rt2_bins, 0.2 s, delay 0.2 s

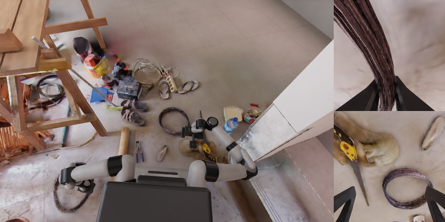R 360 -178 338, 1 1 -100, 4 100 1, 89. L 40 512 41, -9 1 -100, -14 -99 0, 19. Camera -107 -7 1415, 52 0 -85, 4 -100 3

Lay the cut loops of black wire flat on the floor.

0 128 128 128 128 128 128 2 128 128 125 128 128 128 255
